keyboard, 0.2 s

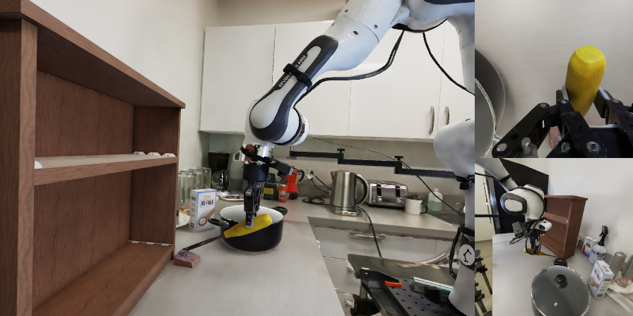R 48 203 635, -4 100 -8, -28 -9 -96, 34. Camera 354, 0 4 100, 100 -5 0

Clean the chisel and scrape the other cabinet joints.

> a4 r1 w4 x34
